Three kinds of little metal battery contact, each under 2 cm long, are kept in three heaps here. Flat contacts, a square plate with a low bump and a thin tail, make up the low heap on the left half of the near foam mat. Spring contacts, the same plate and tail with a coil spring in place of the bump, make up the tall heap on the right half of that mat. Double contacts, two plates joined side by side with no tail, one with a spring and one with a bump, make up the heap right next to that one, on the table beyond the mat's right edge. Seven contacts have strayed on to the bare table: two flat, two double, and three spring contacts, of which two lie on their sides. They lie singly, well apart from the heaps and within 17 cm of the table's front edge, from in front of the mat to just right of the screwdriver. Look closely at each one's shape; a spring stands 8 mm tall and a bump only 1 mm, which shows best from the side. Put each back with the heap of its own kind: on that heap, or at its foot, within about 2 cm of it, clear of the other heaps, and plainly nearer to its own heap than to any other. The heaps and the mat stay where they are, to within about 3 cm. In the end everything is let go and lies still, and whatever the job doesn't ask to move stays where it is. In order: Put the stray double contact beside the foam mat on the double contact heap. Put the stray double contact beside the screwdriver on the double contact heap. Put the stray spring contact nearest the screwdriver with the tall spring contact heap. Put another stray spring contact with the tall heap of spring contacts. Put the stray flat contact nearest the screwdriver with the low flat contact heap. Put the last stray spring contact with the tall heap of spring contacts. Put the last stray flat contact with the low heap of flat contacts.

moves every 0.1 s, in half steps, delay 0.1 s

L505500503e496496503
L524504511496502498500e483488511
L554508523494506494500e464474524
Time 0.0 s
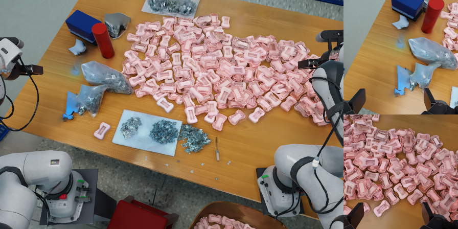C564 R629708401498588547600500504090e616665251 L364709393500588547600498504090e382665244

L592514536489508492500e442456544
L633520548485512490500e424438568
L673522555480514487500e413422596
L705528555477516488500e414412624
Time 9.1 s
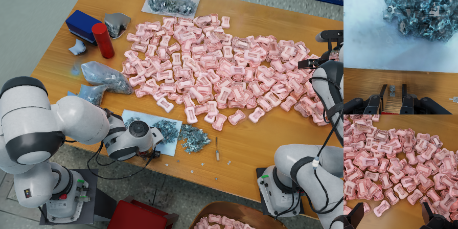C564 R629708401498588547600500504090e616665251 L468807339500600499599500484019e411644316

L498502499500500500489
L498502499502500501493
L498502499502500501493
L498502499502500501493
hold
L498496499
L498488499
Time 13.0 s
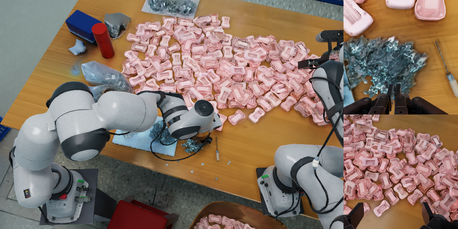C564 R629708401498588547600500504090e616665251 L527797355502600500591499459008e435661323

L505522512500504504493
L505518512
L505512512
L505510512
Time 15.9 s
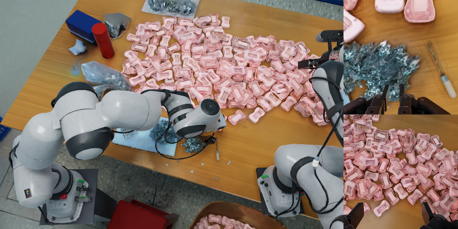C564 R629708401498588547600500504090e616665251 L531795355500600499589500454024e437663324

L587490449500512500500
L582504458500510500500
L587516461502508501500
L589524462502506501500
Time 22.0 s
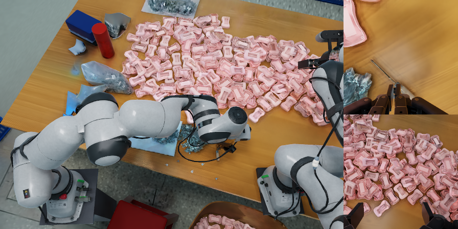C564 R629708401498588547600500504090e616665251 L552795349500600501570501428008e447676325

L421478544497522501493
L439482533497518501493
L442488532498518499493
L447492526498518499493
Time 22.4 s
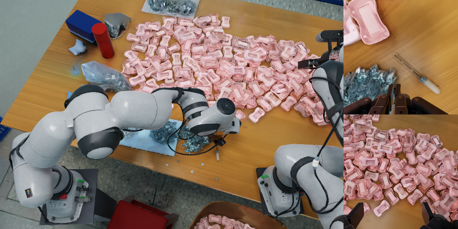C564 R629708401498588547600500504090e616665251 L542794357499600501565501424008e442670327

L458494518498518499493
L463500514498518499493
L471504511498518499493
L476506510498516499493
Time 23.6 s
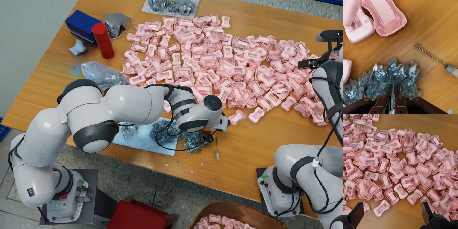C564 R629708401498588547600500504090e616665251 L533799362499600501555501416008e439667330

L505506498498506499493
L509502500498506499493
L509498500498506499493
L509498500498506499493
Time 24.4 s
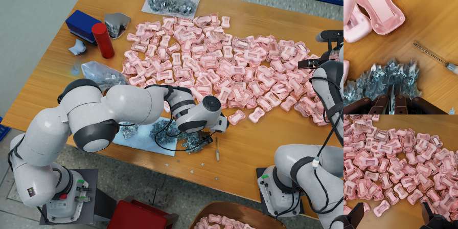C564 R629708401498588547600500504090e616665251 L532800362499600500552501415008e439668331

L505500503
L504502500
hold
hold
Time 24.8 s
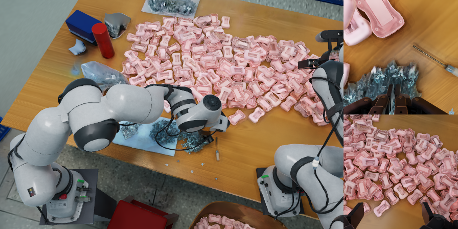C564 R629708401498588547600500504090e616665251 L533800363500600500552500415008e439668331

hold
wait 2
L496498498
L496498498
hold
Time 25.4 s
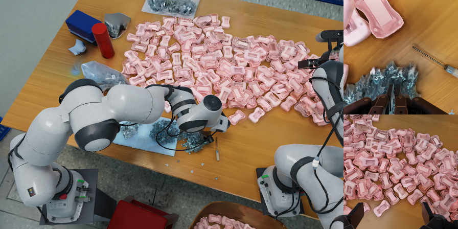C564 R629708401498588547600500504090e616665251 L534800362500600500552500414008e439669331

hold
L498498499500498500514
L498498499500498500512
L498496499500498500512
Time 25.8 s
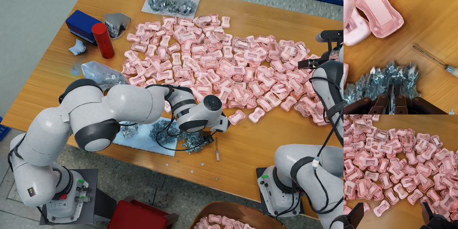C564 R629708401498588547600500504090e616665251 L533800362499600500552500414012e439669331

L498492499
L498486499500500500500
L499480497
L503472486500508500500
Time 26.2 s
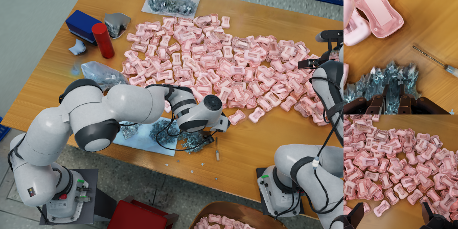C564 R629708401498588547600500504090e616665251 L534800363499600500552500415019e439668331

L505464473500514500500
L512464449500518500509
L516466433500522500509
L519474419503522499508
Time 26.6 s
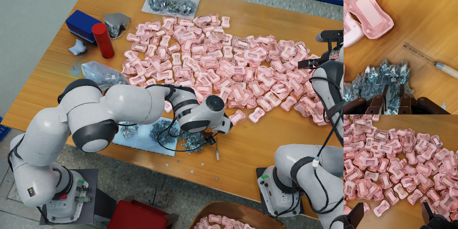C564 R629708401498588547600500504090e616665251 L535797358500600499548499412024e439667330

L521480411503522499500
L516486425504518500500
L513492425504516502500
L515494426504516502500
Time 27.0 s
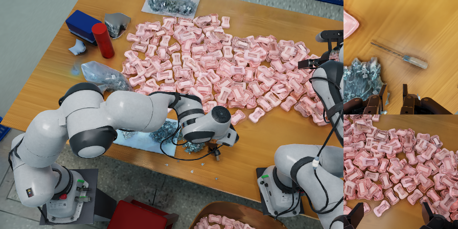C564 R629708401498588547600500504090e616665251 L540794345500600498539498408028e439666326

L514494437504514500500
L519498433504514500500
L523504428504514500500
L521506436504512500500
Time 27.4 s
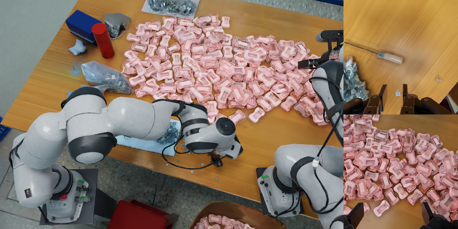C564 R629708401498588547600500504090e616665251 L542794333500600498531498405028e440666322

L526514432504514500500
L528524431504514500500
L525524450504510500500
L524532456504510500500
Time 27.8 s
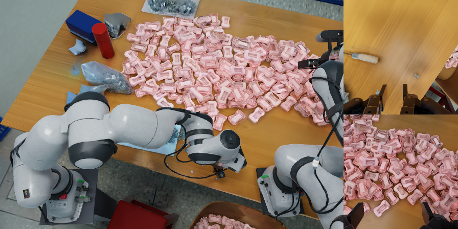C564 R629708401498588547600500504090e616665251 L545794322500600498524498403028e442667319

L523534462504512500500
L520530472504510500500
L517534477503508499500
L515534485503508499500
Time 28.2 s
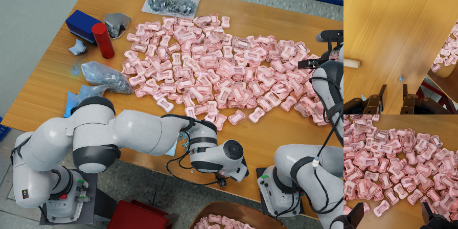C564 R629708401498588547600500504090e616665251 L547798316499600499518499402028e445670317

L515534490503508499500
L515532494504506497500
L515530497504506497500
L514528499502504496500
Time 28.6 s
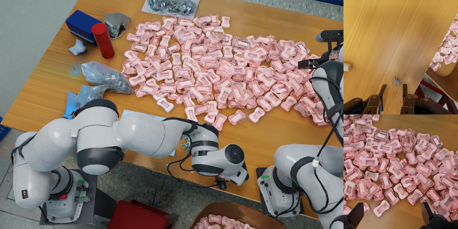C564 R629708401498588547600500504090e616665251 L547802314498600499516499401028e447673317

L514526499503504495500
L513526500503504495500
L513524500503504495500
L513522500503502495500
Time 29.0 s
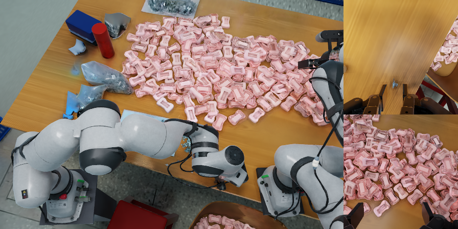C564 R629708401498588547600500504090e616665251 L547804313497600499516499401028e448674317

L515516501503502495500
L515512501503502495500
L514510503503502495500
L514508503503502495500
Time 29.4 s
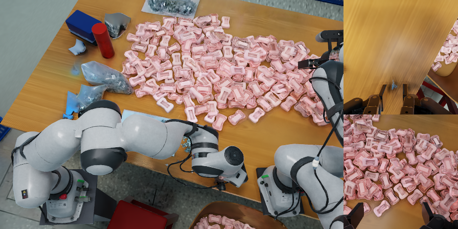C564 R629708401498588547600500504090e616665251 L547805313497600498516499401028e448675317

L512510502503502495500
L511510501
L506508501
L504504502
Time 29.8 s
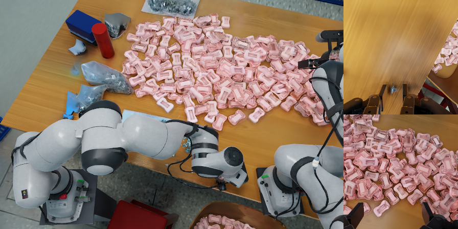C564 R629708401498588547600500504090e616665251 L549806313499600499515499401028e448676317

hold
L501498503
hold
hold
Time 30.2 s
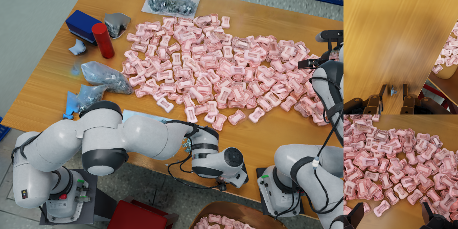C564 R629708401498588547600500504090e616665251 L549807313500600499514499401028e449676317

hold
hold
L499500502502500501472
L499502502500500500472
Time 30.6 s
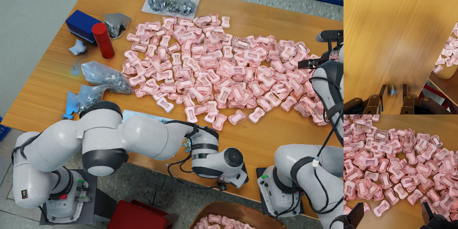C564 R629708401498588547600500504090e616665251 L549807314500600500515500401027e449676317

L500502500500500500474
L497502501500500500489
L497502501500500500492
L498502499500500500492
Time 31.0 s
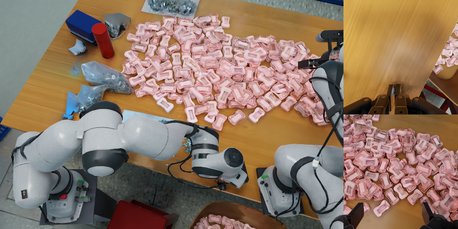C564 R629708401498588547600500504090e616665251 L549807314500600500515500401008e449676317

L498502499500500500492
hold
L498494499
L497486501500498500492
L491472504500494500492
L484458509500490500492
L461446522500486500492
L437440532499484502492
L411444542498484504492
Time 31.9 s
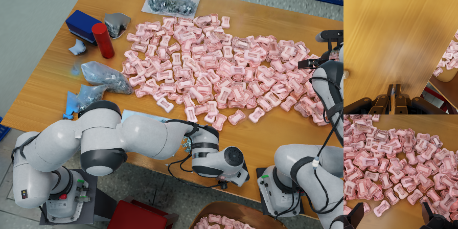C564 R629708401498588547600500504090e616665251 L549804315501600501519501402008e447674317

L394448547496484503492
L396456541496486503492
L392462539495486502492
L391466536495486502492
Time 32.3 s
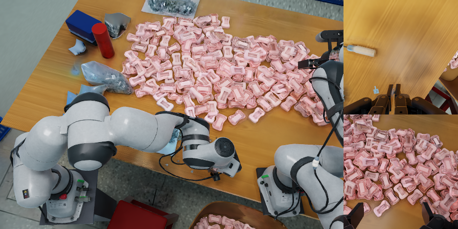C564 R629708401498588547600500504090e616665251 L539799323500600503525503403008e441666319

L399470531494488499492
L398472533494488499492
L395472534494488499492
L400474532494488499492
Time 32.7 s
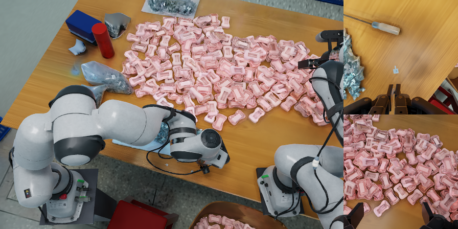C564 R629708401498588547600500504090e616665251 L527797330499600502531502405008e434659320

L399474534494490499492
L398476536496490500492
L405476532496492500492
L402478533494492499492
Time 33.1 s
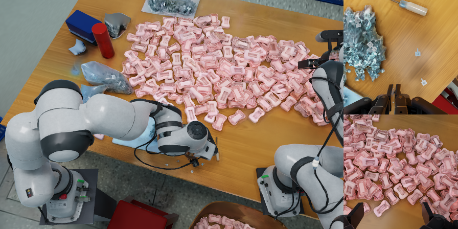C564 R629708401498588547600500504090e616665251 L516796337499600502538503407008e427654321

L401480535495492497492
L405480532495492497492
L401482535495492497492
L400484537495492497492
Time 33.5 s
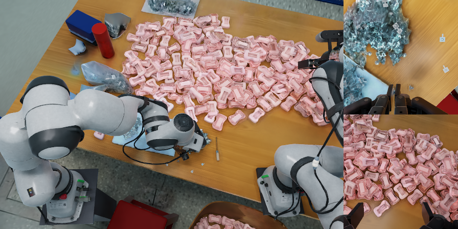C564 R629708401498588547600500504090e616665251 L504795343499600502543502410008e421650321

L407484533495492497492
L404488534496492498492
L403490536496490498492
L421490523496492498492
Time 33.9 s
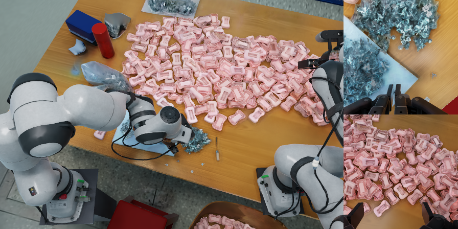C564 R629708401498588547600500504090e616665251 L493795350498600502548502412008e415647321

L424494522495492497492
L429496521496492495492
L442496514496494495492
L445502513497492496492
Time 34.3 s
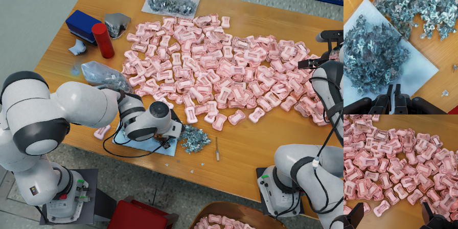C564 R629708401498588547600500504090e616665251 L483797356498600501553502415008e412645322

L452504508496492498492
L458504507496492498492
L467500502496494498492
L475504500497496496492
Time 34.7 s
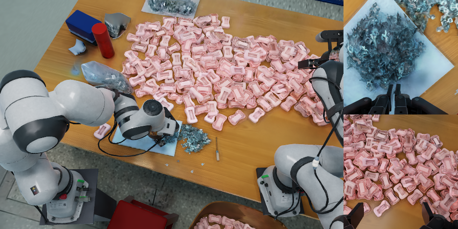C564 R629708401498588547600500504090e616665251 L478799358498600501556502417008e411645323

L481506497497496496492
L482510495496496498492
L482512495496496498492
L486516497496496498492
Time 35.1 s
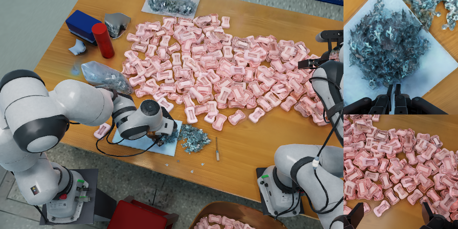C564 R629708401498588547600500504090e616665251 L477800359499600502557502418008e411645323

L489520496496496498492
L489518496
L491514495
L491508495
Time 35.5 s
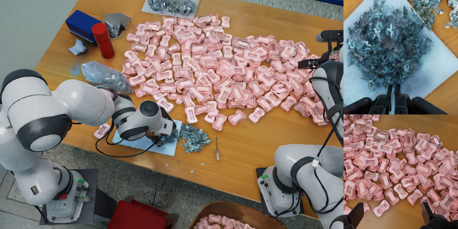C564 R629708401498588547600500504090e616665251 L476802359499600501557502418008e412646324

L493504496
L491504495
L491504495
L491504495
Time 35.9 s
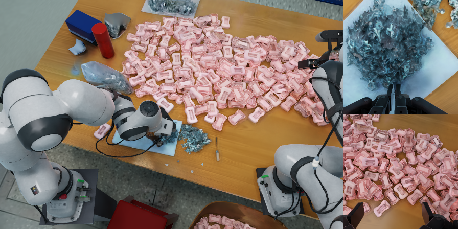C564 R629708401498588547600500504090e616665251 L476802359499600501558501418008e412646324

L491504495
L490502497
L490502497
L493502496
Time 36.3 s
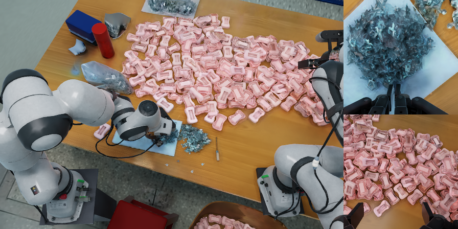C564 R629708401498588547600500504090e616665251 L476803359500600501559500419008e412646324

L493502496
L495502497
L495500497
L496500495
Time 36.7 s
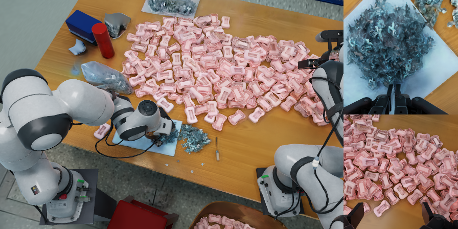C564 R629708401498588547600500504090e616665251 L475803359500600500558500419008e412646324

L497500496
L497500496
L497500496
L497500496
L497500496
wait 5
L499500497499500502514
L499498497499500502512
L499496497499500502512
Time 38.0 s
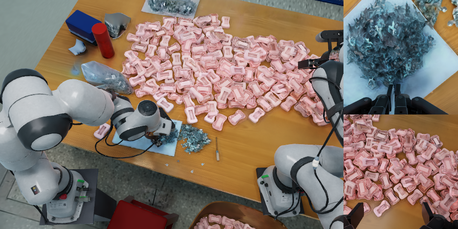C564 R629708401498588547600500504090e616665251 L475803358500600500558500419012e412646324

L502492501
L504484502
L507476504
L517466498501504498500
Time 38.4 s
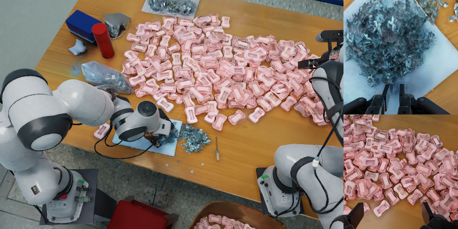C564 R629708401498588547600500504090e616665251 L474804358499600499558500419019e412646324

L527454492501506498500
L546446478501508498509
L563442468501508498509
L580446457501508498508
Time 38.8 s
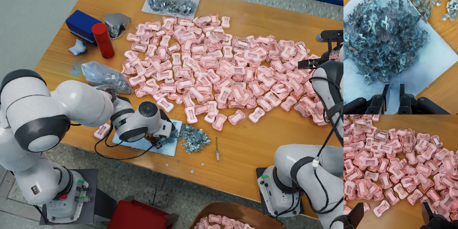C564 R629708401498588547600500504090e616665251 L475802355499600499556500417024e411645323

L592452448503508499500
L584462455
L587470454503502499500
L588478455503502499500
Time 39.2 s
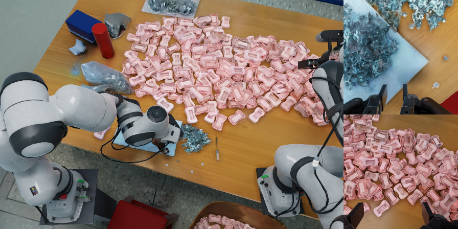C564 R629708401498588547600500504090e616665251 L484797348499600499551499414028e411645320

L581484464
L585496462503502499500
L587506461504504502500
L574508472
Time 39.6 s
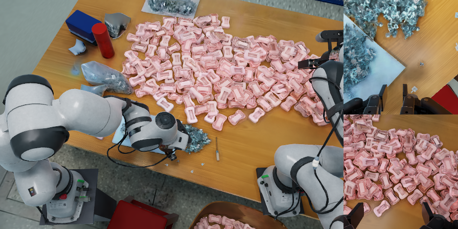C564 R629708401498588547600500504090e616665251 L493796341500600498549498413028e414646319

L570516477504502502500
L564520483504504500500
L555516491506502501500
L550520496506502501500
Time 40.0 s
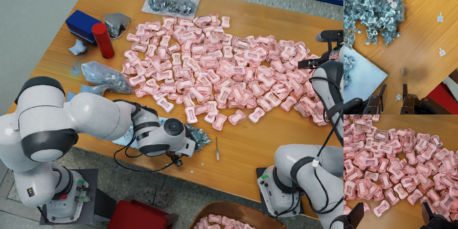C564 R629708401498588547600500504090e616665251 L499799335500600497546498411028e419649319

L546520500507502499500
L542520502505500498500
L540518506506500497500
L539516508506498497500
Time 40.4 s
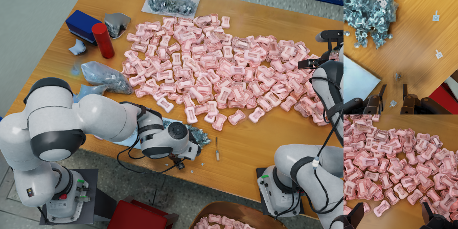C564 R629708401498588547600500504090e616665251 L501803333498600497545498411028e423651320

L536514508506498497500
L536510508508498498500
L535510510509498496500
L535506510509498496500
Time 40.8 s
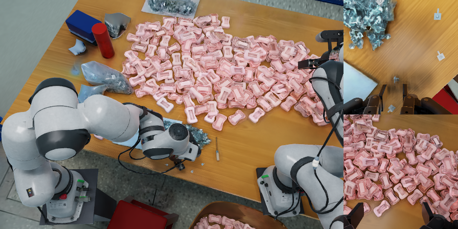C564 R629708401498588547600500504090e616665251 L501806333498600496544498410028e425653321

L534506512507498495500
L534502514506498497500
L534498514508498498500
L534498514508498498500
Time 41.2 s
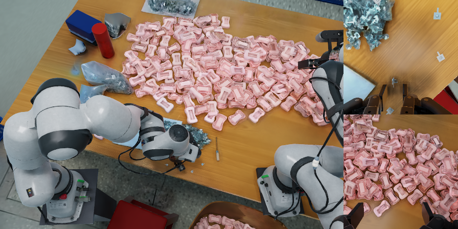C564 R629708401498588547600500504090e616665251 L501807333498600497544498410028e426653321

L534498514508498498500
L531498515508498498500
L528498511506498497500
L519500508
L509500505
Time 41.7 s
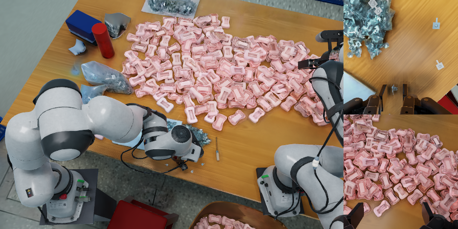C564 R629708401498588547600500504090e616665251 L505807334499600499545500411028e428654321

hold
hold
L497498501
L496498498
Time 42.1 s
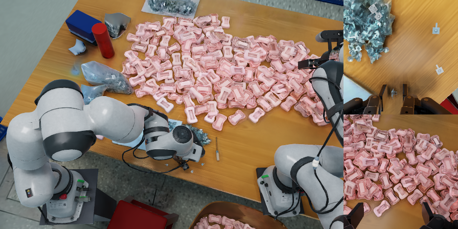C564 R629708401498588547600500504090e616665251 L506807335500600500545500411028e428655321

L496498498
L496498498
L496498498
L496498498
L496498498
L496498498
L496500498500500500472
L496500498500500500472
L496500498500500500474
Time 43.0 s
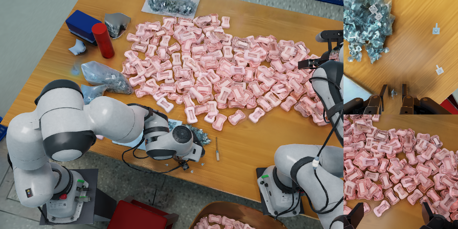C564 R629708401498588547600500504090e616665251 L506807335500600500545500411019e428655321

L495496497499500502489
L495496497500500500493
L495496497500500500493
L495496497500500500493
L495496497
L495488497500498500493
L495482497500496500493
L493466501500486500493
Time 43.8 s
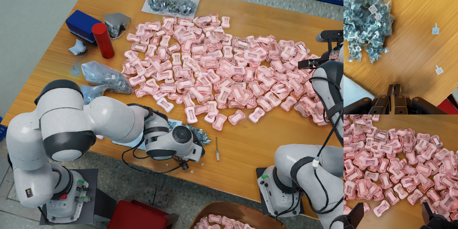C564 R629708401498588547600500504090e616665251 L506807335500600500545500411008e428655321

L492452502499476502493
L478440515499468502493
L462430525498466504493
L441436541496466503493
